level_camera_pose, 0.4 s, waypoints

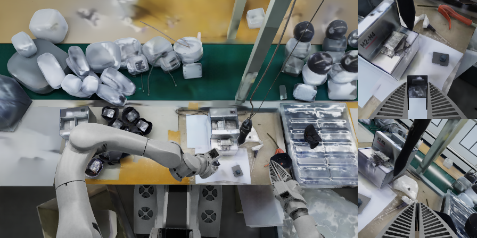R 412 1124 277, -12 47 88, 77 -52 38, 4. L 159 1171 290, 41 88 24, 52 0 -86, 36. Camera 1263, 0 92 40, 100 0 0
R603781319488547588577448538004 L540793322541588524552500414036

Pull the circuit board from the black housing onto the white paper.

R619781320490547588580451535000 L549804319544586525550500413031
